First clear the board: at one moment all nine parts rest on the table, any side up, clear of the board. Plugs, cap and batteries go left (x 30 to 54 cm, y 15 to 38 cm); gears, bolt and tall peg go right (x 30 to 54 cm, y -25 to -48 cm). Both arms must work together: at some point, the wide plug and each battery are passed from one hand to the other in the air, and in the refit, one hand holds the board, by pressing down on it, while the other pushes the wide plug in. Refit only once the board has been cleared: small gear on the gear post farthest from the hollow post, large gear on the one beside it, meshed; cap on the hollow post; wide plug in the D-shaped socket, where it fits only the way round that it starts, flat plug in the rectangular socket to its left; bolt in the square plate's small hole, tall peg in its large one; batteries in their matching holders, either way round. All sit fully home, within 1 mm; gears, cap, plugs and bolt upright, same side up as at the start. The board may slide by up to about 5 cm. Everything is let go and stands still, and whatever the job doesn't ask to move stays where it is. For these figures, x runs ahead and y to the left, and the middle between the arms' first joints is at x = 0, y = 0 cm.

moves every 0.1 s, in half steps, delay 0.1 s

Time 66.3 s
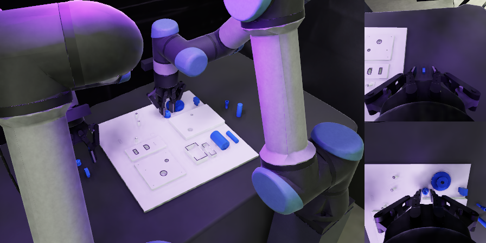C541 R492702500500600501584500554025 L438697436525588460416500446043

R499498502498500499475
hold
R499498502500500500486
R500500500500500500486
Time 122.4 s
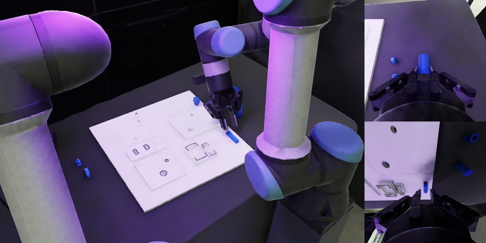C541 R541697477526588459585500553027 L410701431525588460415500447030

L501520498
L501510498
L501504498
hold
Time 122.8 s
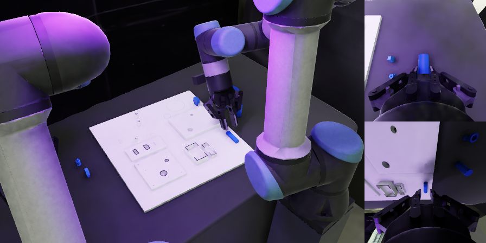C541 R541697477526588459585500553027 L410704431525588460415500447030

hold
hold
L500502500
L500504500
L500504500
L500504500
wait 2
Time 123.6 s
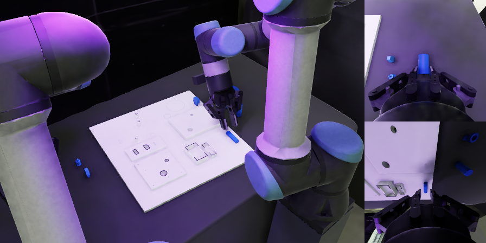C541 R541697477526588459585500553027 L411704431525588460415500447030

L500502500500502500514
L500502500500502500513
L500502500500502500513
L500502500500502500513
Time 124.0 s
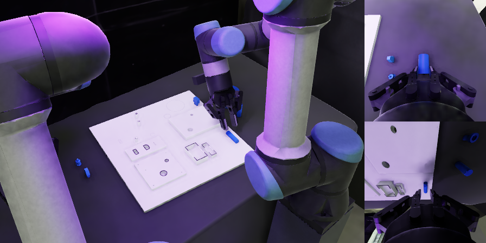C541 R541697477526588459585500553027 L410704431525588460415500447030

L500502500500500500512
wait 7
L500490500
L500480500
L499472502
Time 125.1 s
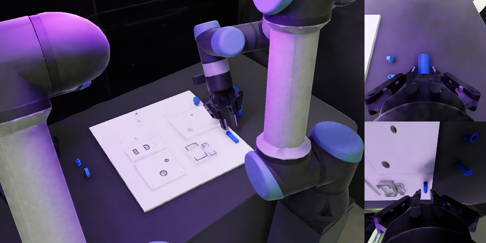C541 R541697477526588459585500553027 L411704430525588460415500447043

L499464502
L497460503
L496458505
L496456505
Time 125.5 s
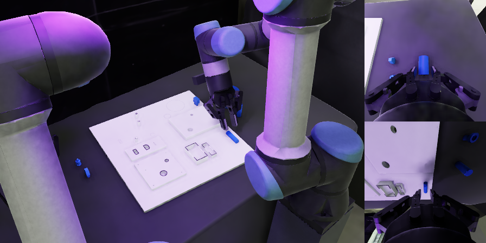C541 R541697477526588459585500553027 L411701430526588460415500447043

L496454505
L496454505502500501484
L496454505502500501484
L496462505502500501484
